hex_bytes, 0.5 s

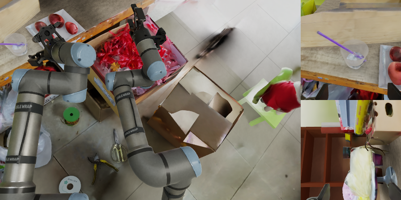R 112 758 748, -37 0 93, 0 100 0, 88. L -235 850 551, -61 67 42, 56 0 83, 87. Camera 1525, 23 89 40, 97 -25 0

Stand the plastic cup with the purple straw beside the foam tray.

done
